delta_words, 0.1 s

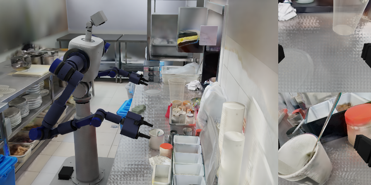R 55 719 1352, 94 34 -9, -20 31 -93, 82. L 62 717 2201, 93 36 -11, -12 -1 -99, 82. Camera 843, 0 34 94, 100 0 0

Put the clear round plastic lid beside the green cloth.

L right 2 down 2 near 1 tipaway 0
